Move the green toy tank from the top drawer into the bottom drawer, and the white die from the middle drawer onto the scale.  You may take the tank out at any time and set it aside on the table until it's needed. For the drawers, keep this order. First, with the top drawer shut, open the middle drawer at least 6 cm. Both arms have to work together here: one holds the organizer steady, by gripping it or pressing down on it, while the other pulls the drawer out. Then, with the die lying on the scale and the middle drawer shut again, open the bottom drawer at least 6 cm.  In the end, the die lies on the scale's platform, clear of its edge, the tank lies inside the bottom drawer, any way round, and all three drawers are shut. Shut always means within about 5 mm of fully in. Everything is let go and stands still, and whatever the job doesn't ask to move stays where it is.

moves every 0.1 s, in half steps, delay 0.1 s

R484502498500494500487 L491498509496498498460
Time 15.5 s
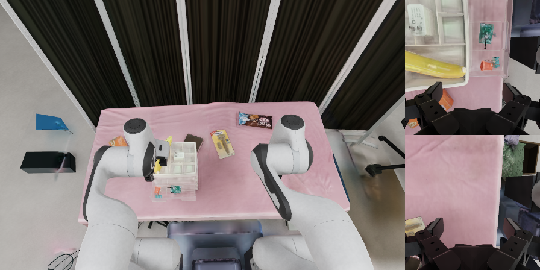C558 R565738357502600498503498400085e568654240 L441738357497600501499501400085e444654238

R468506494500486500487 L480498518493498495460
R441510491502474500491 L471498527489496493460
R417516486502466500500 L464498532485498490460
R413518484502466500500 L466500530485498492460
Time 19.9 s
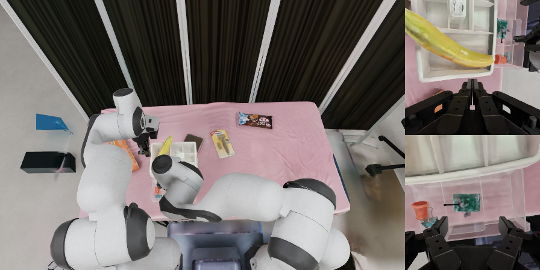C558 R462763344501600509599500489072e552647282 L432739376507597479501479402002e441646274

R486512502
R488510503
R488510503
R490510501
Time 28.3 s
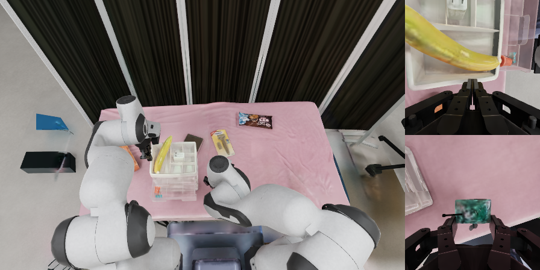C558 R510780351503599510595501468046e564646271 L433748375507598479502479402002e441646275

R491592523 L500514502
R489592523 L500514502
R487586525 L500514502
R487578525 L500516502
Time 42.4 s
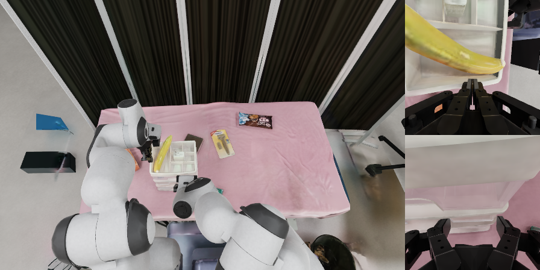C558 R475790361500580560600501499065e525658270 L432752375506598480502480402002e441646276

R504504504500502500489 L503512494
R504504504 L503512494
R504504504 L503512494
R504504504 L503512494
R504504504 L503512494
R504504504 L503512494
R504504504 L503512494
R504504504 L503512494
R504504504 L503512494
R504504504 L503512494
R504504504 L503512494
R504504504 L503512494
R504504504 L503512494
R505504489 L503512494
R507502471 L503512494
R510500447498502500490 L503512494
R511500421494502499490 L503512494
R512498399486502498490 L503512494
R513498389476500499490 L503512494
R514498383470500500490 L503512494
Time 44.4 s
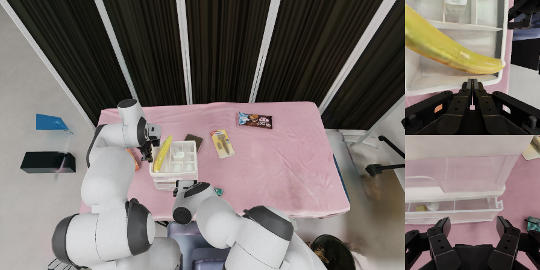C558 R475789353500581559600501499065e530655270 L432752375506598480502480402002e441646276

R516498383466500500490 L503512494
R515498391466500500490 L503512494
R514498401466500500490 L503512494
R513498419472502501490 L503512494
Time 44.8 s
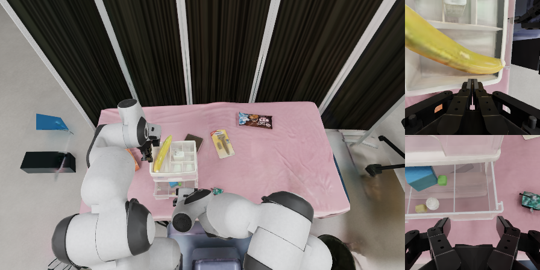C558 R476789340500586551600500499065e541650278 L432752375506598480502480402002e441646276

R512500433476502501490e597490616 L503514494
R512500451482502500490e574496593 L503514492
R510502465486502500490 L501514492
R509504473490504501490 L501514490
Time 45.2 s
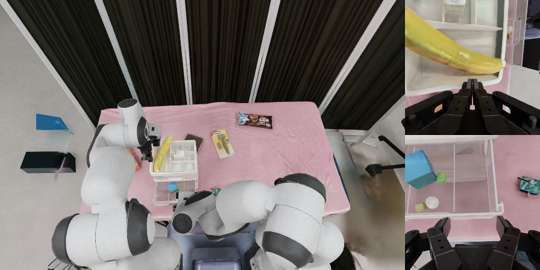C558 R476789334500590545600500500065e550648287 L433752376506598481502481402002e441646276

R509504479492504501490 L501514490
R504504482492504499520 L501514490
R502506482494504499520 L501514490
R500506484494504499519 L501514490
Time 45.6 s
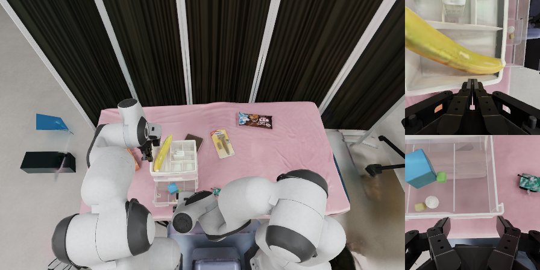C558 R476789334500590543600501499074e551648289 L433752376506598481502481402002e441646276

R496506485494502499510 L501514490
R495500475488502501500 L501514490
R496494469482500500500 L501514490
R496468469476512501500 L501514490
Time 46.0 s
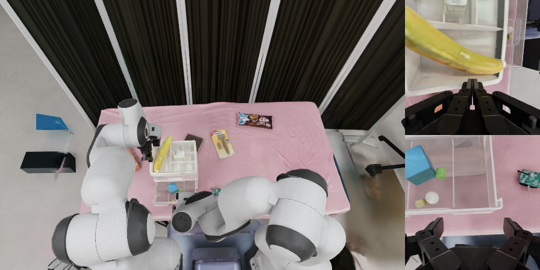C558 R476789332500591541600501498085e554648292 L433752376506598481502481402002e441646276

R496444469468524502500 L501514490
R488424479463534506460 L501514490
R483414488461540508460 L501514490
R483432492466544512460 L501514490
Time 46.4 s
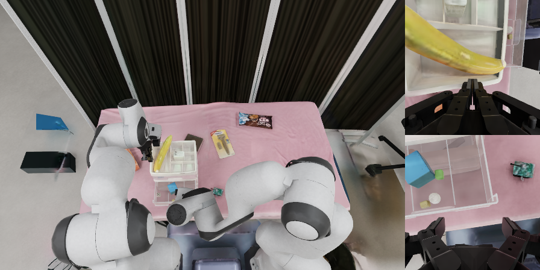C558 R475783331504595532599500485076e562650301 L433752376506598481502481402002e441646276

R487452490474546515460 L501514490
R489474487482546518467 L501514490
R490486485486550516477 L501514490
R486490484488552517486 L501514490
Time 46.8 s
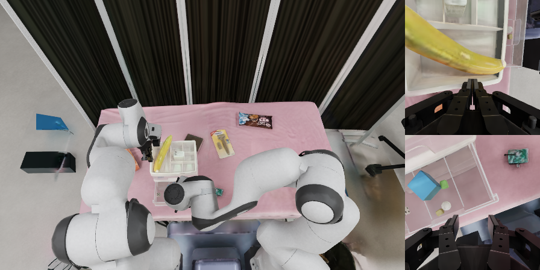C558 R473775333502598520592506462038e571652308 L433752376506598481502481402002e441646276

R479492488488552519500 L501514490
R475492493490552519500 L501514490
R474494497490552519500 L501514490
R474494501492552519500 L501514490
